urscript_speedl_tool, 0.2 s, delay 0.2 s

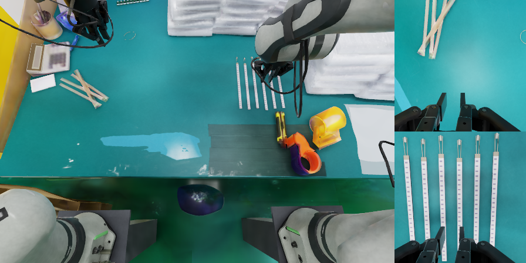R 265 637 474, 1 100 2, 100 -1 -2, 25. L -291 469 497, 0 100 1, 35 -1 94, 24. Camera 704, 0 93 37, 100 0 0

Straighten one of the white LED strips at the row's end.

speedl(in_tool([-0.010, 0.032, 0.025, 0.00, 0.00, 0.00]), a=5) # right
rq_move(185) # right
speedl(in_tool([0.000, 0.000, 0.000, 0.00, 0.00, 0.00]), a=5) # left
rq_move(185) # left
